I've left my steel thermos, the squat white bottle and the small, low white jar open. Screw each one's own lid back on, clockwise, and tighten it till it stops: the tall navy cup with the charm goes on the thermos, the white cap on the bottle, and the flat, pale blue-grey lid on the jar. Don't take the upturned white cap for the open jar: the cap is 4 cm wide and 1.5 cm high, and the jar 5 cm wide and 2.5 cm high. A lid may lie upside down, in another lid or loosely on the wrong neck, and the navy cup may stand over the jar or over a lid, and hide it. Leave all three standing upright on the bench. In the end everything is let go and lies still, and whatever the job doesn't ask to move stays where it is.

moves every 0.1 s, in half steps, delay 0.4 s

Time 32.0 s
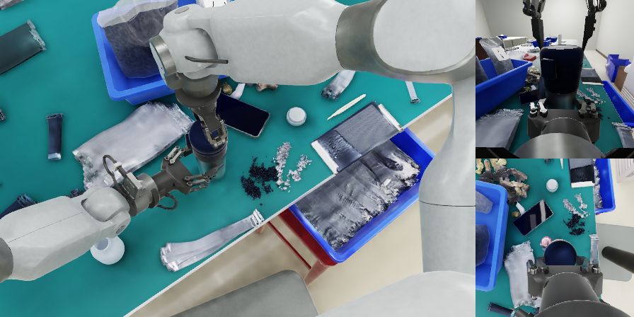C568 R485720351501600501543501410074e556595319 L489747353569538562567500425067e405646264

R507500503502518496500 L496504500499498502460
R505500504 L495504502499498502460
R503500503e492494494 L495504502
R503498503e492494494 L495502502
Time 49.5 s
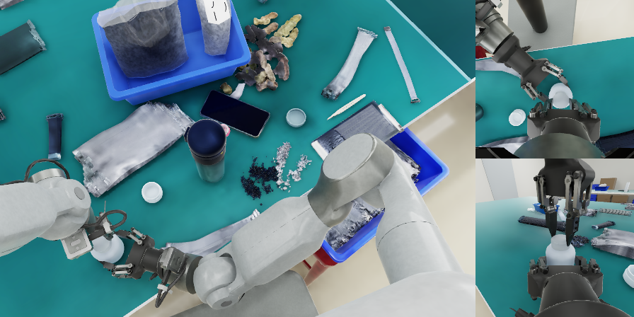C568 R426763301413541528531501595064e558679315 L429751300499600501408500462040e412597261

hold
hold
hold
hold
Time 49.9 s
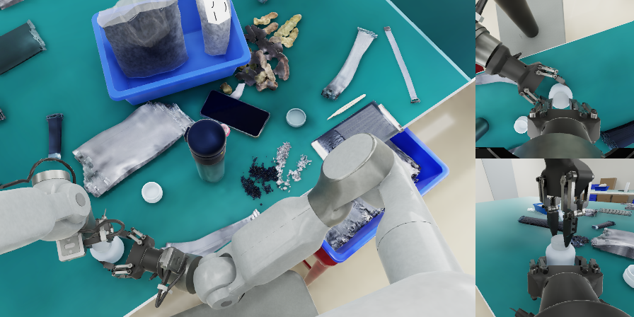C568 R426763301413541528531501595064e558679315 L429751300499600501404500471040e411598260

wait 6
R502500501500500500526 L502498501500500500527
R502500501500500500526 L502498501500500500527
R502500501500500500523 L497500501500498500519
R503500503500502500508 L493502497500498500505e486508492
R511496500 L493490497e483500484
R521490496 L497478497
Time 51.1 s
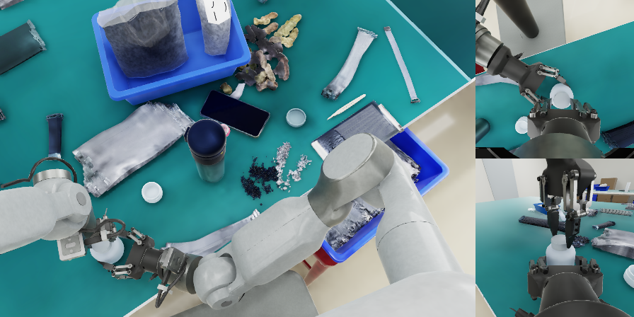C568 R426763301413541528531501595082e558679315 L430751301500600501404500472061e410598260

R542482490501500498486 L508452506503500493514
R558474489501500498486e556488508 L516434509507498484514
R578464492500498496490e576472512 L535420520515496463509
R594458496498498490500 L552416526519496447500
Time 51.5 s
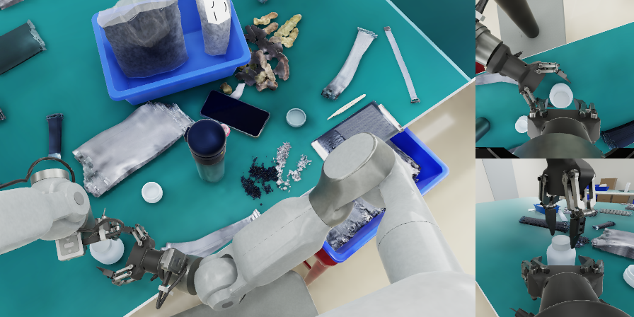C568 R428762300413541528531501595089e561678316 L429749300500600501404500471065e408596256

R605448515499496482500 L558414533525494435500e410532378
R612440529499494478500 L569412538529494425500e413562386
R616438548499492473500 L565414540531492422500
R620442561501490470500 L566418539528492423500
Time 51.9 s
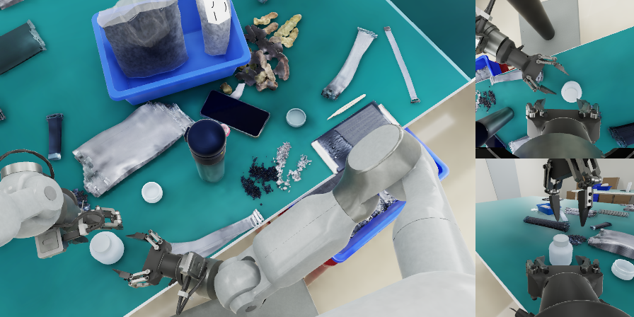C568 R442755296414545526528500596076e573671318 L437734304526596510409527470079e399594243

R618444580502490470500e624384473 L562420537528492425500
R616452588502492470500e618398457 L562420537528492423500
R615460600502494470500 L555430534525494430500
R610466600501492470500 L550442529522494437500e503572543
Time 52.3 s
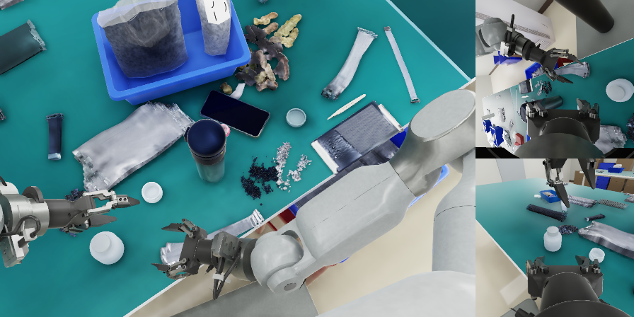C568 R465746301424562517519497598076e593652320 L454714312572562530441578480079e385606225

R605474611502492470500 L536460523517496457500e507550543
R600480618504492471500 L524480511510498474500
R598492619502492470500 L507490508506498487500
R593498619502492470500e482438505 L501502503
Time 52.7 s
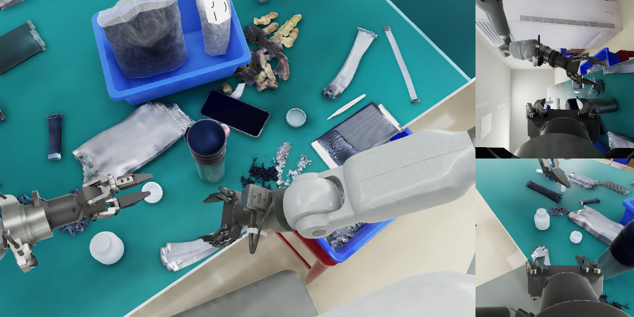C568 R489740315440579508508495600076e611633314 L467696319591509541491600497079e382622225

R590506622503492469500e459434519 L497502503
R585510622503488469500 L497502503
R580516624502488470500 L497502501
R576524622502490470500
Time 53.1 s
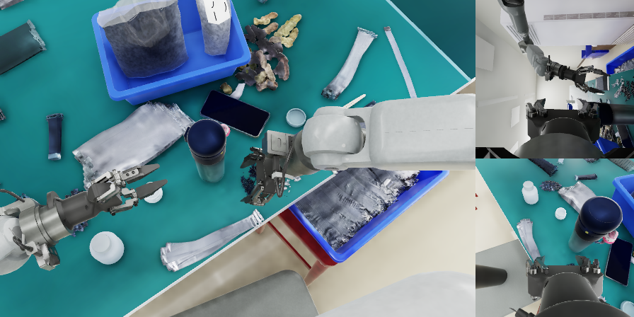C568 R507739333455589504499495600076e616624310 L471693320591497542503600501079e383628230

R569532624502490472500e406482543 Le503490508
R564540621500490471500e396500545 Le503490508
R559544612501492474500
R545544599501492478500
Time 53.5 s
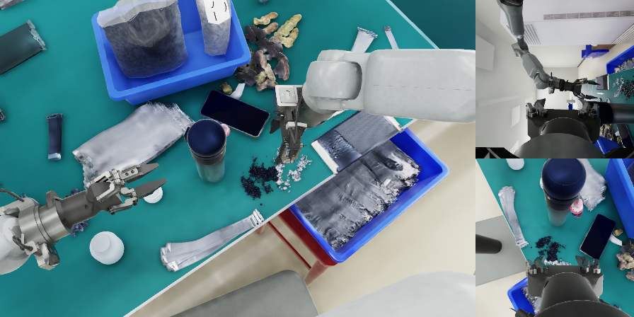C568 R525741356475597501489496599076e605615315 L470693320591497542503600501079e383628230

R533536568500494485500
R520526544500496489500
R509514519
R503508508
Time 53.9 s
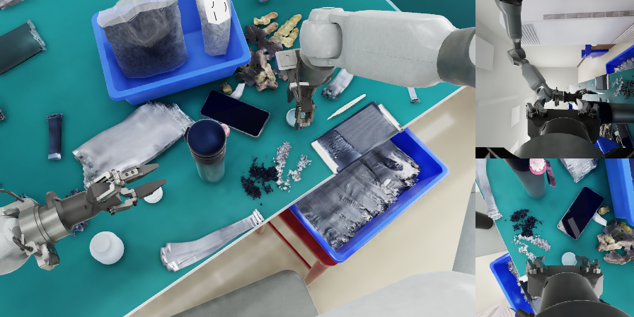C568 R537748379493600500482499598076e588615323 L470693320591497542503600501079e383627231

hold
hold
hold
hold
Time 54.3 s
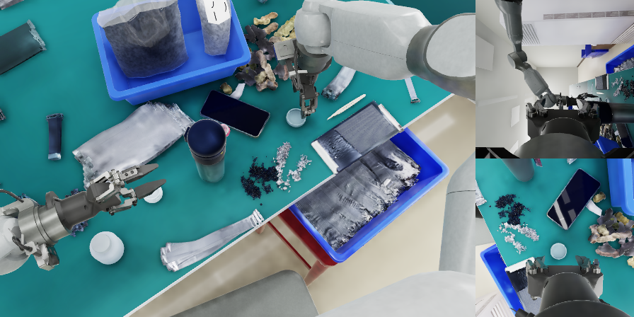C568 R541752387499600500480500598076e580620326 L470693320591497542503600501079e383627231

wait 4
R501510498
R501522498
R499544497
R499558497
R501560494
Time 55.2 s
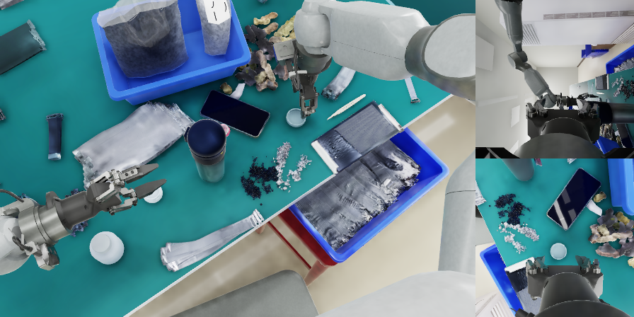C568 R541753387499600500479500598076e579621326 L470693320591497542503600501079e383627231

R500554496
R498536499
R498520499
R497508503500502500460
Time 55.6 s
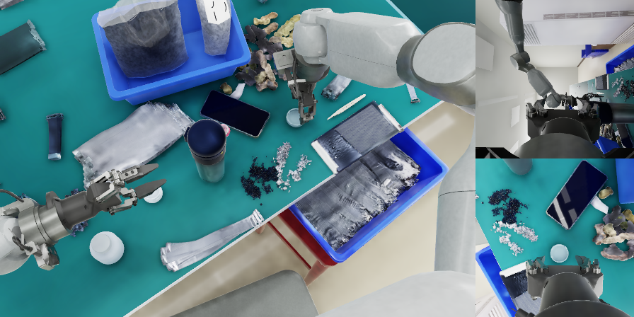C568 R541763386499600500479500598076e578626327 L470693320591497542503600501079e383627231

R497502503500502500460
R497500501500500500460
R498500499500500500460
R498500499502500501460
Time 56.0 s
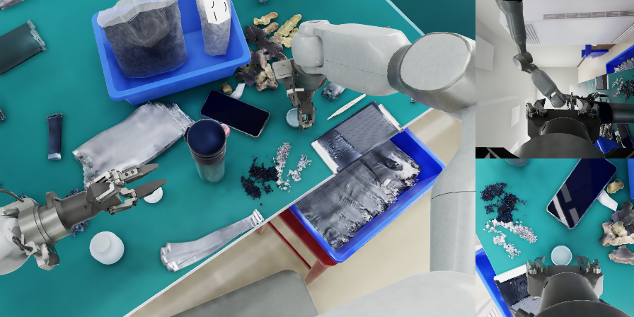C568 R541768386499600499480500598065e576630327 L470693320591497542503600501079e383627231

R498500499502500501460
hold
hold
hold
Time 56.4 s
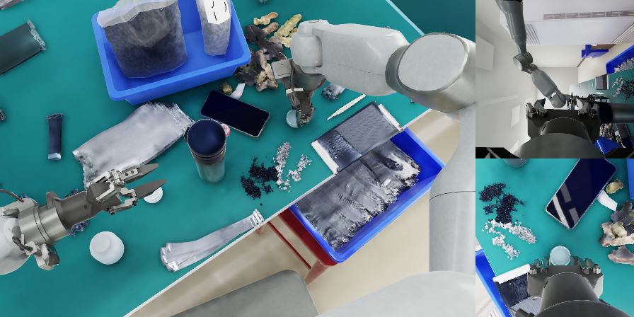C568 R541768386499600500480500598048e576630327 L470693320591497542503600501079e383627231

hold
hold
hold
R502488501
R502478501
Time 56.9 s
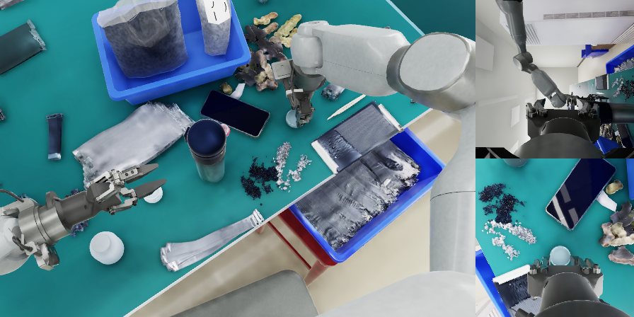C568 R541768386499600500480500598048e576630327 L470693320591497542503600501079e383627231

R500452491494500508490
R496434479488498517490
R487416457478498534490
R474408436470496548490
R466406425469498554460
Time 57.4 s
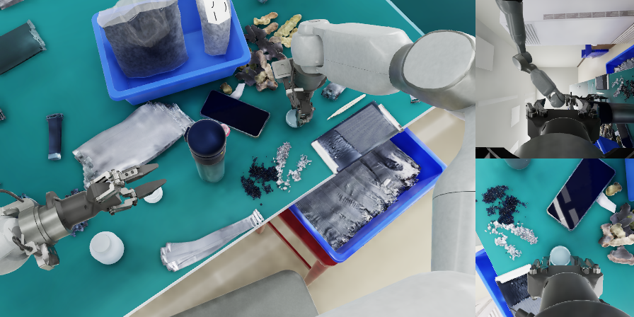C568 R540764384497600497479502598048e580627326 L470693320591497542503600501079e383627231

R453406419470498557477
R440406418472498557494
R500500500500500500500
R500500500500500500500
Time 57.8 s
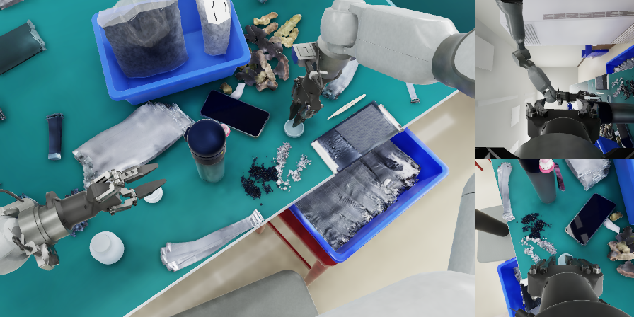C568 R535749372472594480473513595015e591623323 L470693320591497542503600501079e383627231

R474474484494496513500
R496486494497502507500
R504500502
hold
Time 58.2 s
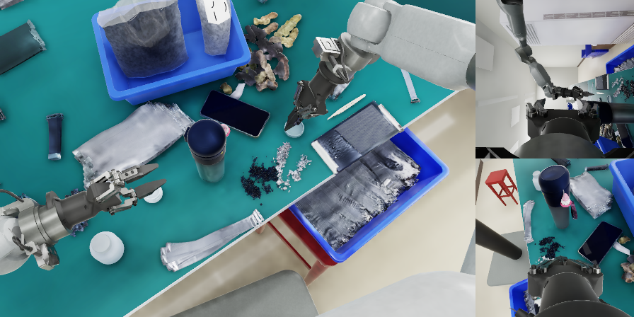C568 R527739362452582468468517593000e601624319 L470693320591497542503600501079e383627231

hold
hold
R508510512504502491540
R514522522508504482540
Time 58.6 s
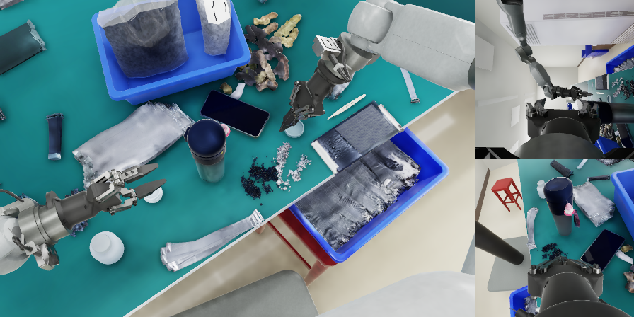C568 R526737361450580467467518593000e601624319 L470693320591497542503600501079e383627231

R527540538518504464540
R538554552525506450540
R536552556530502448535
R534550555533500447523
R525536538524500461510
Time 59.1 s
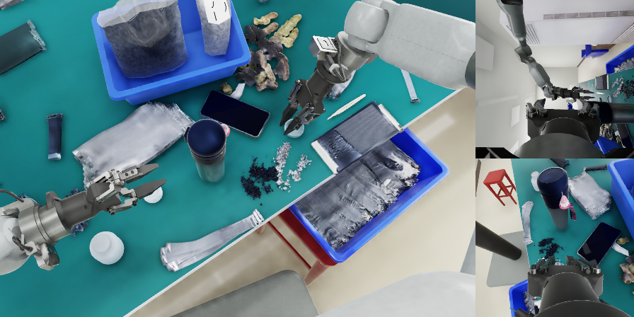C568 R531742366461589475474516595040e597622320 L470693320591497542503600501079e383627231

R510522522517496477500
R508512510509498489500
R502506496
hold
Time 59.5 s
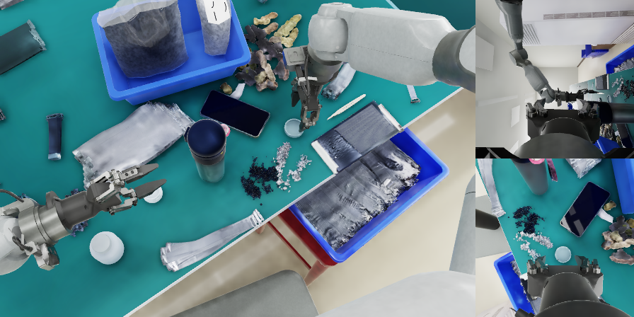C568 R539752378494600496481503598074e587618323 L470693320591497542503600501079e383627231

hold
hold
R500512500
R498522499
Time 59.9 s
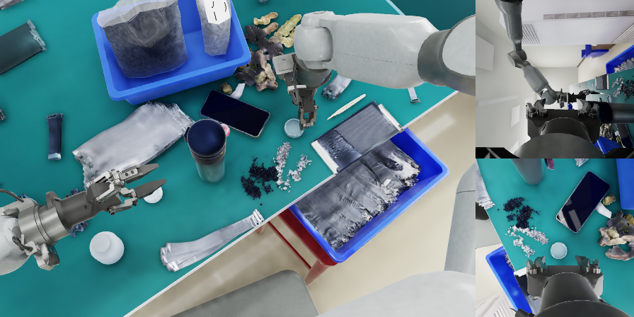C568 R540753379499600500481500598075e584618324 L470693320591497542503600501079e383627231

R497544497
R495558496
R499560493
R498552495
R497534497
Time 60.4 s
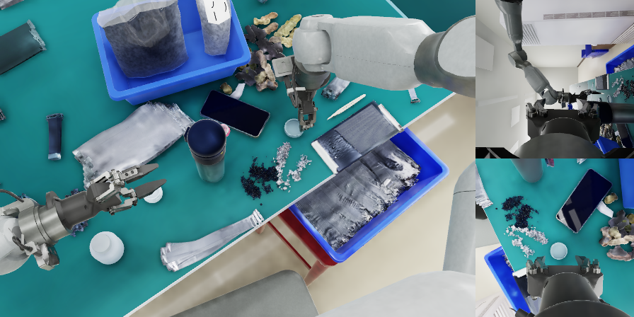C568 R540757380499600501481499598075e582620325 L470693320591497542503600501079e383627231

R496522498
R497508501499500502460
R497502501500500500460
R500500500500500500460
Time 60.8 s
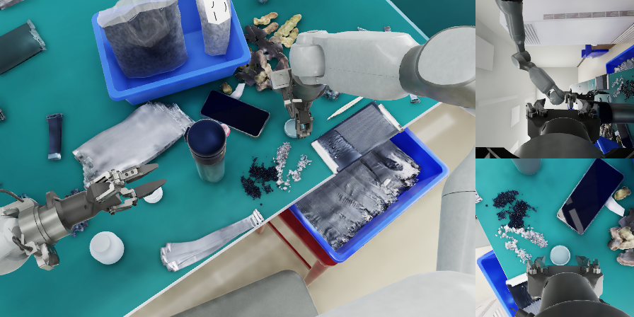C568 R540766379499600500480500598075e580626326 L470693320591497542503600501079e383627231

R498500499500500500460
R498500499500500500460
R498500499500500500460
hold
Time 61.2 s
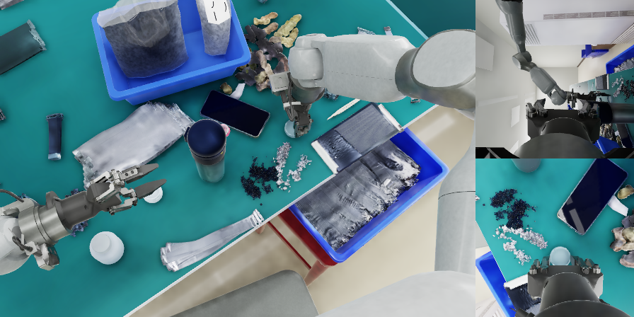C568 R539768379499600500480500598049e579628327 L470693320591497542503600501079e383627231

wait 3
R500490500
R500480500
R500456491494500508490
R501438483489498515490
R493418466480498530490
